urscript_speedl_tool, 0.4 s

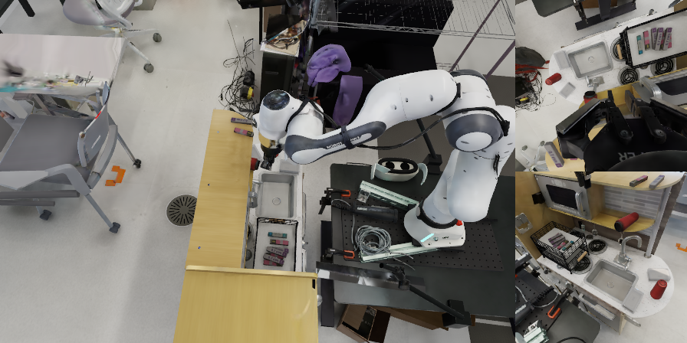R 43 1030 646, -1 100 4, -36 3 -93, 27. Camera 1469, 0 86 51, 100 0 0

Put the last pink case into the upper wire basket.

speedl(in_tool([-0.174, -0.163, -0.076, 0.00, 0.00, -0.01]), a=5)
rq_move(177)
